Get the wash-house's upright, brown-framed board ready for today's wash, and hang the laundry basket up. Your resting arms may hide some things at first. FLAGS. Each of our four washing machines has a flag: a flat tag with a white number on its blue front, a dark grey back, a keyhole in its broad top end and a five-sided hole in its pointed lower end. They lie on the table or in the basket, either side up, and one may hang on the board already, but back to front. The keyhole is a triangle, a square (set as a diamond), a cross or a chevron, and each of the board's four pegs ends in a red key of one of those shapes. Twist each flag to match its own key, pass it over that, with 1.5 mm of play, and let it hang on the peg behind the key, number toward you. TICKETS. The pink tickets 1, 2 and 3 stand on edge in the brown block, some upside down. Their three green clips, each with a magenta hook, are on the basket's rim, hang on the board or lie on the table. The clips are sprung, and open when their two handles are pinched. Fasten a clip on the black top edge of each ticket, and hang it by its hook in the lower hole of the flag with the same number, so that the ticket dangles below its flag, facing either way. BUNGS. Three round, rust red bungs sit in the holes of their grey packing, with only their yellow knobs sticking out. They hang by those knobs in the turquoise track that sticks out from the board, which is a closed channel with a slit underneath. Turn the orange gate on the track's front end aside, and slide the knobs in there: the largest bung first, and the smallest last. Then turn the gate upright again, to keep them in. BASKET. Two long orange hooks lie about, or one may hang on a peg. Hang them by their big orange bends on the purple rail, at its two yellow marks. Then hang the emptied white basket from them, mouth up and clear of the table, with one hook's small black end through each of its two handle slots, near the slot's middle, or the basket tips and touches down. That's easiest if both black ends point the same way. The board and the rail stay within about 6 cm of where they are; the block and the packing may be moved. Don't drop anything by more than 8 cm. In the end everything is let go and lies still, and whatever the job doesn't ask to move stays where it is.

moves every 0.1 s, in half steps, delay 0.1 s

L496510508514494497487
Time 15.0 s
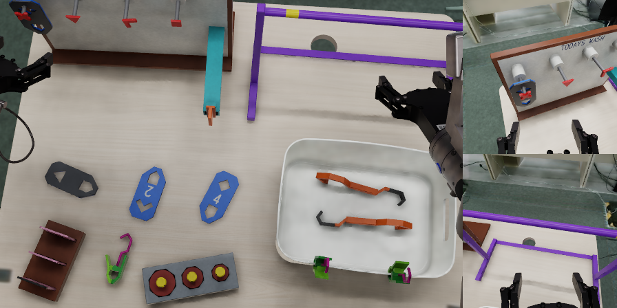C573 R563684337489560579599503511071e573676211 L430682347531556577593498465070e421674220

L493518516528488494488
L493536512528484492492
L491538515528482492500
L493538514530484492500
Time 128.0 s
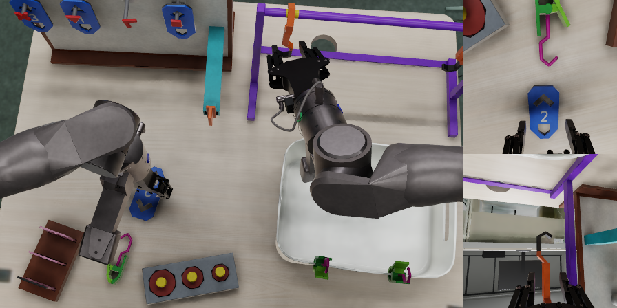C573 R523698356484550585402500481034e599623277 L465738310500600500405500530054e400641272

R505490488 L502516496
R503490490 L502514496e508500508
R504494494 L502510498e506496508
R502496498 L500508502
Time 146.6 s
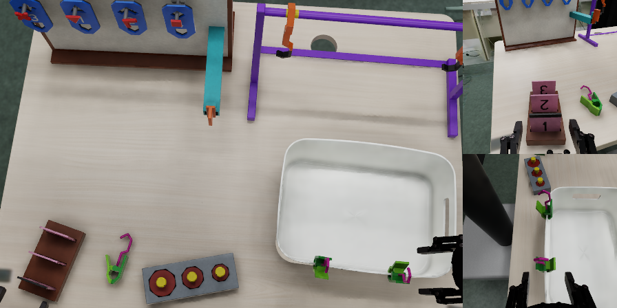C573 R569707272431573501506504600050e632607212 L422727265531524592595501468064e381636207

L498512492
L498510494498502500500
L500504496
hold
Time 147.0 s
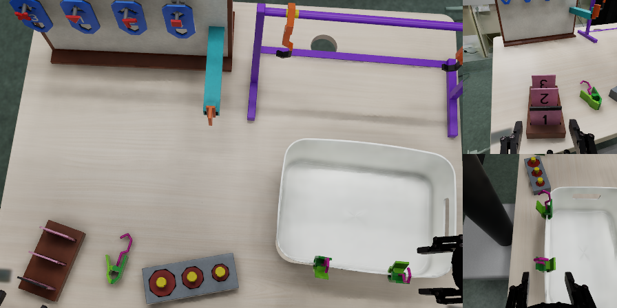C573 R569707272431573501506504600050e632607212 L421729263532525591594500467064e381637207

hold
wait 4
R488512501500504504500 L507506514
R480524499500508508500 L511510525
R480528493498508508500 L514508527
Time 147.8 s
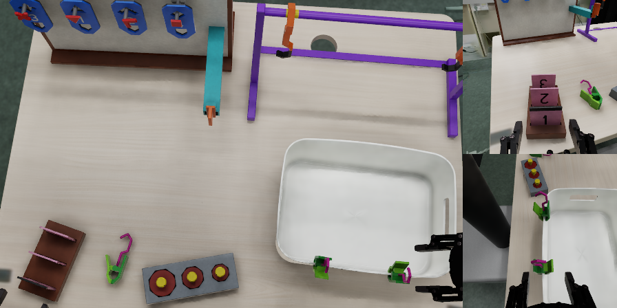C573 R568708273430571504509503600050e632607213 L422730265532526591594500467064e381637208

R484522493 L511506521
R486516495 L509506518
R486514497 L507506516
R490514497 L507504514
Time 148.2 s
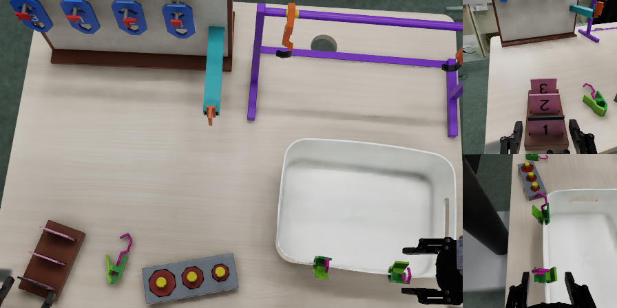C573 R564712272428569506512504599050e632608216 L423731269532526591594500467064e382639209

R490512497 L507504512
R490512499 L507504512e505504490
R490512499 L507504512e505504488
R494508498 L500502508
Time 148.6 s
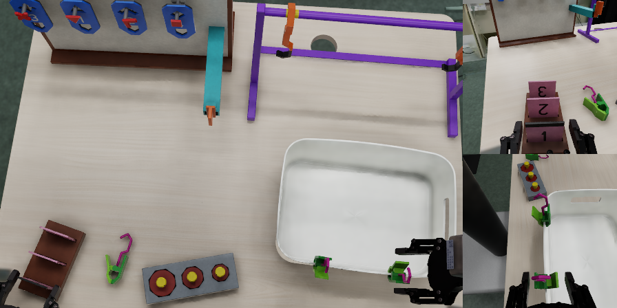C573 R562714272428569506512504599050e632609218 L425732272533526591594500466064e382639209

R498506498498500498463 L500502504502500500474
R500504498498500498463 L500502502500502500474
R498500498500498500475 L498500502500500500484
R498500498500498500490 L498500500500500502490
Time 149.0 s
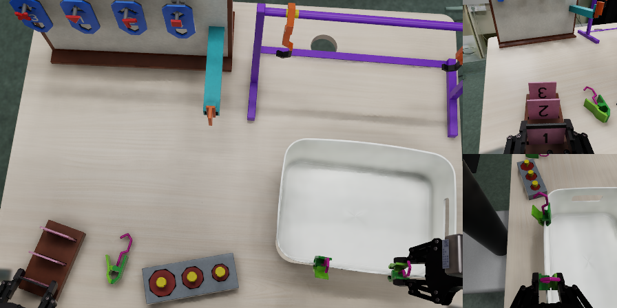C573 R562715272429570505512504599024e632609219 L425732272533525591594500466049e383640209

R498500498500500500490 L500500500500500500490
R500500500500500500490 L500500500500500500490
hold
hold
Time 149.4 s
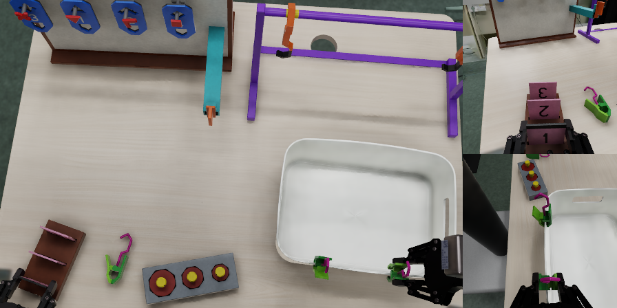C573 R562715272429570505511504599023e632609219 L425732272533525591594500466049e382639209

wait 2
R500486498 L500488500
R500470496 L500474500
R500462498 L500468500
R500462500 L500468500
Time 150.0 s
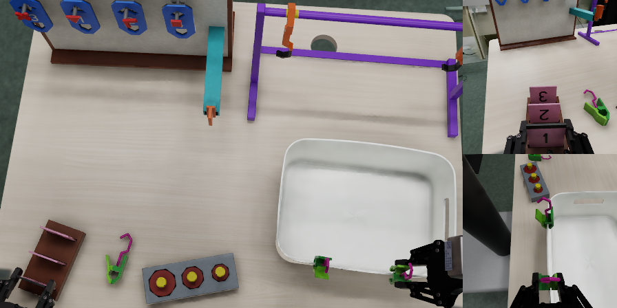C573 R562711271429570504511505599023e632608216 L425729273533525591594500466049e381637209

R483466519502506502490 L526474496496502500490
R464468540504510504490 L550480493492502498490
R451472545506510504490 L564480494492504496490e495486490
R446474541506508504490 L564480496492508498490e498488492
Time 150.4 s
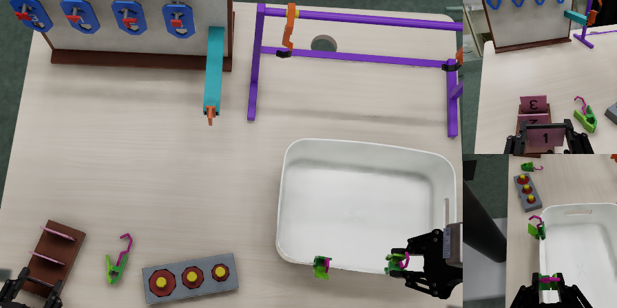C573 R557705276428569509516504599023e632608214 L431724272534528590594499465049e379633210

R444476535506508506490 L562480502494508498490
R442478533506510506490 L562482506494510496490
R438482528504510506490 L563484512496514496490
R435484524502508508490 L563484516498514496490
